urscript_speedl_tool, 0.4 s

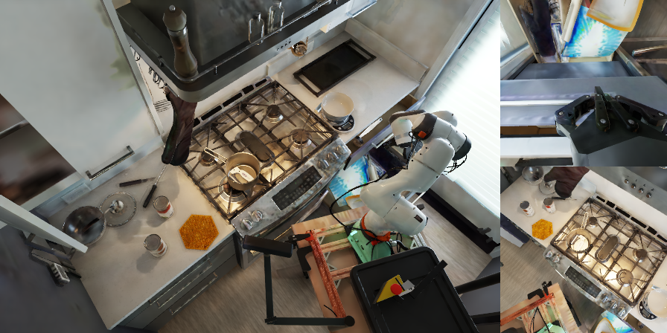R 775 1618 1033, -26 91 33, -80 -1 -60, 0. Camera 1531, 0 88 48, 100 0 0

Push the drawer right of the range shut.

speedl(in_tool([-0.124, 0.007, 0.057, 0.00, 0.00, 0.00]), a=5)
rq_move(255)
